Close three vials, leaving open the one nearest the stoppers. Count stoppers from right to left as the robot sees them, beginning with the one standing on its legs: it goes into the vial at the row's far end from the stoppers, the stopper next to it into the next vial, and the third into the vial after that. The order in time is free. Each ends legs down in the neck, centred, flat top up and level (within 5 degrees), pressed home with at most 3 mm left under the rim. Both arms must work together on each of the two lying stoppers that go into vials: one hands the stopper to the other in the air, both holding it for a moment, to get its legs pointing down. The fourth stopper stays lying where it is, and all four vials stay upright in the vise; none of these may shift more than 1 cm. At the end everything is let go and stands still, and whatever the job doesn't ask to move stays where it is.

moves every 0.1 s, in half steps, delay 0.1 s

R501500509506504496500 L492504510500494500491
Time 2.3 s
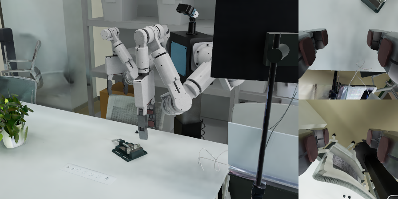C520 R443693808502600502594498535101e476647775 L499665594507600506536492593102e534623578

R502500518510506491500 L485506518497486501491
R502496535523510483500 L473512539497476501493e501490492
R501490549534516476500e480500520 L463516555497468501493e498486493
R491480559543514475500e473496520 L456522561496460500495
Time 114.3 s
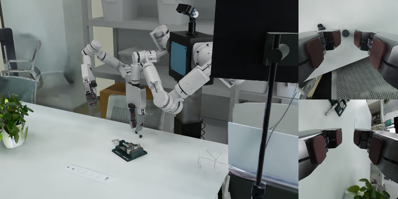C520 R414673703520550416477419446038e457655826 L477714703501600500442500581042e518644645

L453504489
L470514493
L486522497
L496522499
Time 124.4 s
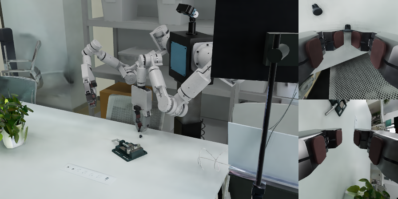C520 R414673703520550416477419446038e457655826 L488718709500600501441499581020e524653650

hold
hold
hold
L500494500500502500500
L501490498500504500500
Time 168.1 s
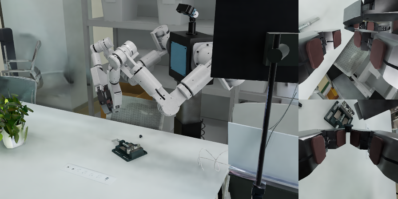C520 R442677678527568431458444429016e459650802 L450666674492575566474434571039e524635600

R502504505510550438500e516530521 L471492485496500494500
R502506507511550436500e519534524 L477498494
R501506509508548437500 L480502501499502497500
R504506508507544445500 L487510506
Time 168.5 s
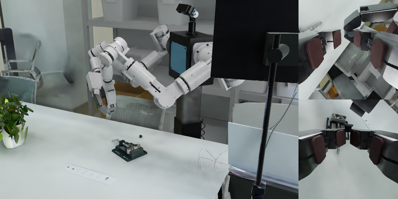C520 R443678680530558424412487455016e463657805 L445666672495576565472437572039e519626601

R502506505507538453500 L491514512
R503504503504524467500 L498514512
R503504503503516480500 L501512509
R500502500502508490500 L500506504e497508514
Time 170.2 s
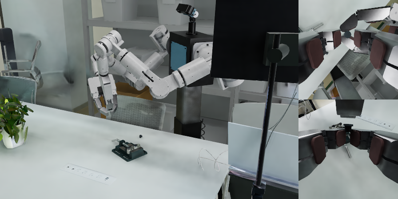C520 R444679680529553420404514475016e468663809 L443667679499584554472448581039e513618611

L500506504
L502510507
L500508506
L500506504
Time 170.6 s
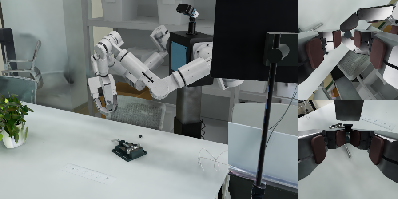C520 R444679680529553420404514475016e468663809 L443669679499585553472449581039e513618611

hold
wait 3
L499502502
L499504502
hold
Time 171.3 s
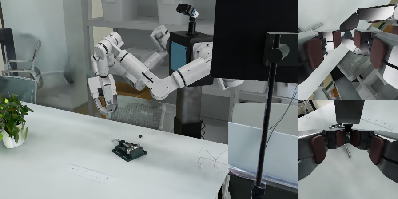C520 R444679680529553420404514475016e468663809 L443670680499585553472449581039e513619612

L499504502
L499504504
L499504504
L499504504
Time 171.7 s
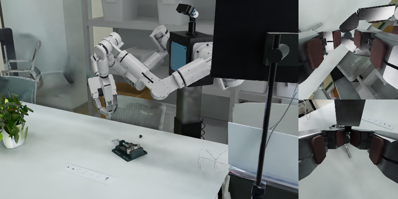C520 R444679680529553420404514475016e468663809 L443670680499585553472449581039e513619612

L499504502
L499504502
L499504502
L499504502e500492496
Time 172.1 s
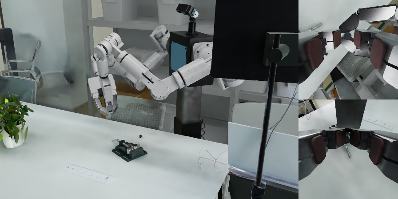C520 R444679680529553420404514475016e468663809 L443671681499585553471449581039e513620612

L499504502e500492496
hold
L499502502
L499500502501500498494
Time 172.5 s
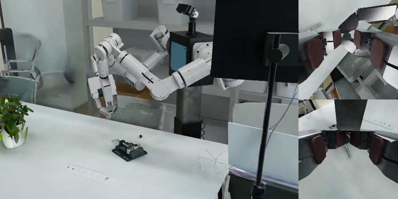C520 R444679680529553420404514475016e468663809 L442671681499585553472449581038e513619612

L502500501501500498494
hold
hold
hold
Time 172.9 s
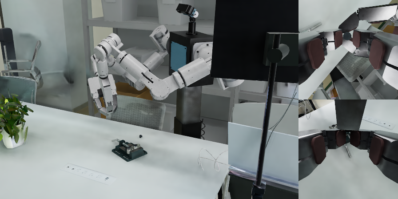C520 R444679680528553420404514475016e468663809 L443672681500584554471449581033e513619612

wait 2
L500502500
L500502500500500500494
L500500500500500500494
L500502500
hold
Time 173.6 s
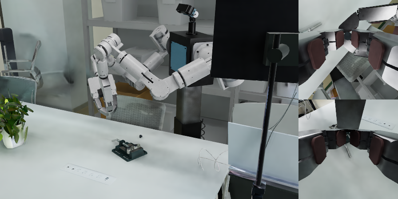C520 R444679681528553420404514475016e468663809 L443672681500584554471449581026e513619612

L500502500500500500496
hold
hold
L499502502
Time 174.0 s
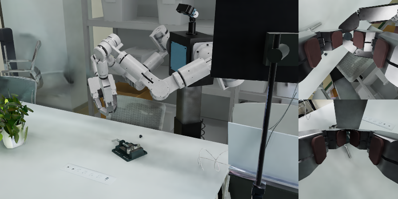C520 R444679680528553420404514475016e468663809 L443672681500584554471449581021e513619612

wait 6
R500500500500500500508
R499500502500500500508
R499500502500500500505
R500500500500500500506
hold
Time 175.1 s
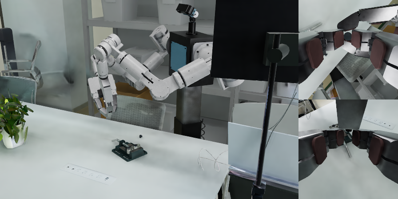C520 R444679681529553420404515475028e468663809 L442672681500584554471449581022e513619612

hold
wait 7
R500500500500500500509
R500500500500500500509
hold
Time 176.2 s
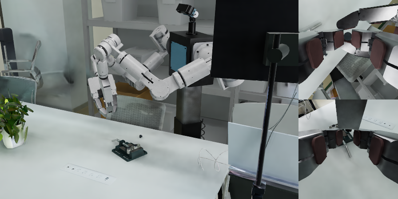C520 R444679681529553420404515475033e468663809 L443672681500584554471449581022e513619612

hold
hold
hold
R499500502500500500507
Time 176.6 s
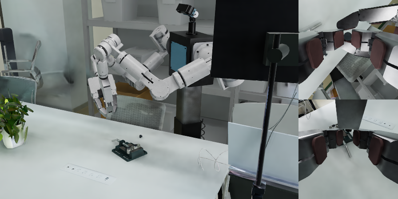C520 R444679681529553420404515475035e468663809 L443672681500584554471449581022e513619612

R498502506500500500506
R496500516
R494496523
R485490535498498506500 L501498498
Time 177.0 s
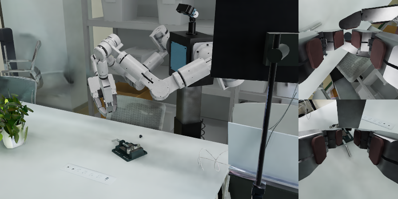C520 R443679683528553420404514475037e467663811 L442672681500584554471449581022e513619612

R480486544497496509500 L502496494
R464486544493486525500 L508498484494498500500
R454486543487478542500 L515504476490494498500
R443488539483470558500 L528512465488492498500
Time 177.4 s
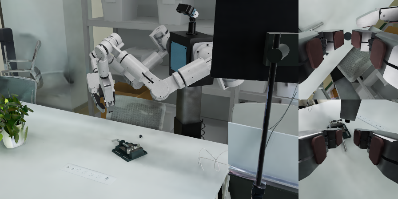C520 R436676692527553419407493464038e464661817 L444672679499586550469452582022e514621610

R436492534478462571500 L537520456484490498500
R431490530477460575500 L541526451480488497500
R431492530477460575500 L543530448478488496500
R441492527480466565500 L545530446478488496500
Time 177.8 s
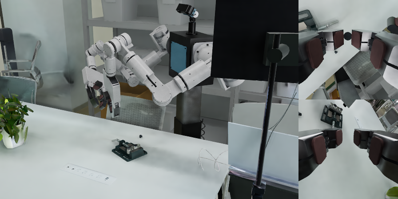C520 R425674698523553418437444446038e460658822 L452676670498592539461463584022e516625607

R448496526484472556500 L545530446480486497500
R464496517488478538500 L545530448480486497500
R477496511492488523500 L547530447478488496500
R487498506496494511500 L545530446478488496500
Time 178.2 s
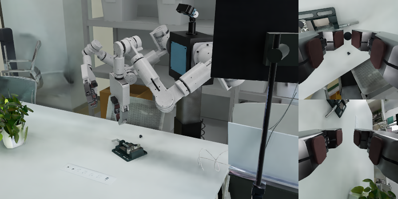C520 R414673703520551416476420446038e457655825 L463684656497598521450481584022e519631605

L545530448479488494500e509526503
L544530450481488495500e509528505
L543530454482488498500
L540532461486492497500
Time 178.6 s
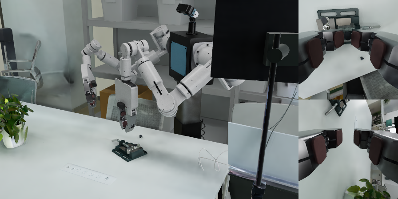C520 R414673703520551416477419446038e457655826 L471690646499600507442494581022e521635604

L536532466490494498500
L531530473494496500500
L527530480
L523528483
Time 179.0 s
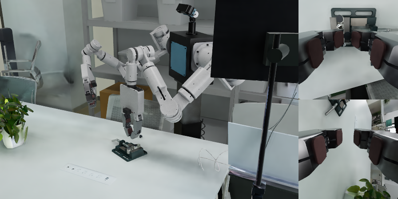C520 R414673703520551416477419446038e457655826 L479697639500600500439500579022e526642601

L521524484
L514516490
L510512495
Re503504491 L505506498
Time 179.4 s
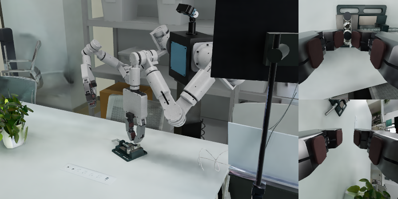C520 R414673703520551416477419446038e457655826 L482701637500600500438500579022e529645599

Re503504491
hold
hold
hold
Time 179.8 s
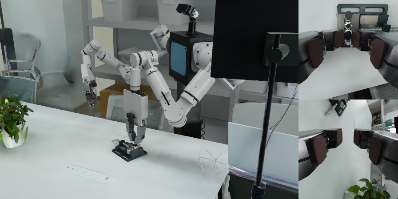C520 R414673703520551416477419446038e457655825 L483701637500600500438500579022e530645599

hold
L497500497
L495500496
L490500492
L486502491
L485502488501500498500
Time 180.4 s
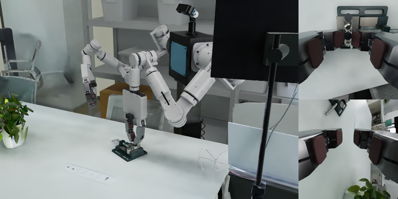C520 R414673703520550416477419446038e457655825 L481701635500600500439500579022e530645598

L485502488
L488500491
L494500493
L497502497
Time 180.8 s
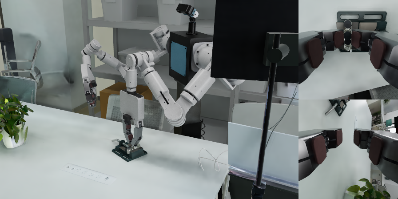C520 R414673703520551416477419446038e457655825 L479702633501600501439500579022e529643597

L500506500
L500508500
L501508498
hold
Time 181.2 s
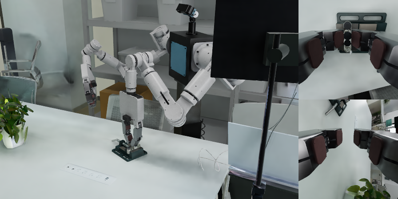C520 R414673703520551416477419446038e457655825 L478702633501600501438500579022e530644597

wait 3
L502500501
L502502501
L502504501
L502504501
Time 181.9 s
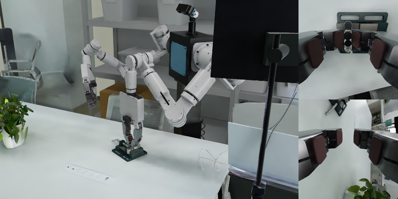C520 R414673703520551416477419446038e457655825 L478703633501600501438500579022e530644597

L500504500
L500504500
L500504500
L500504500
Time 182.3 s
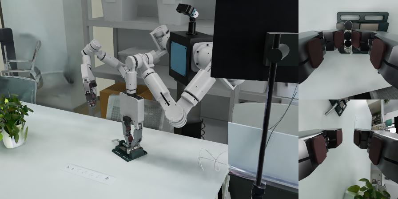C520 R414673703520551416477419446038e457655825 L478704633501600501438500579022e530645597

hold
L502504501
L499504502
L500504500
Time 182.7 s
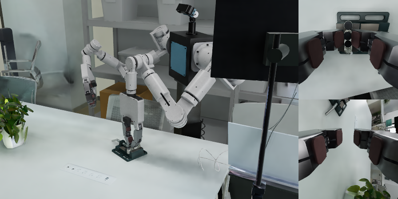C520 R414673703520551416477419446038e457655825 L478705633501600501438500579022e531645597

L500504500
L502504501
L502504501
L500504500
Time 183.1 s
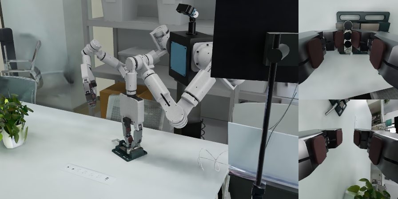C520 R414673703520551416477419446038e457655825 L478705633501600501438500579022e531645596

L500504500
L500504500
L502504501
L502504501
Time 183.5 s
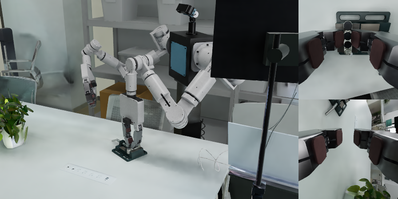C520 R414673703520551416477419446038e457655825 L478706633501600501438500579022e531646596

L500504500
L500504500
hold
hold
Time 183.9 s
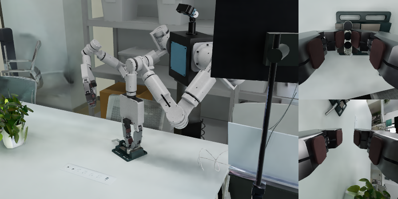C520 R414673703520551416477419446038e457655825 L478707633501600501438500579022e532646596

hold
L500498500
L500496500
hold
L500498500500500500512
L500500500500500500512
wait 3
